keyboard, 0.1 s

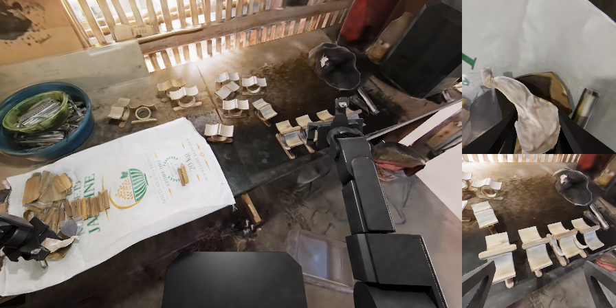R 301 502 395, 10 52 85, 99 -16 -2, 99. L -542 690 75, 19 98 -9, -46 1 -89, 39. Base. Camera 726, 1 87 50, 100 -1 0

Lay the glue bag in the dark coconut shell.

L> r1 x5
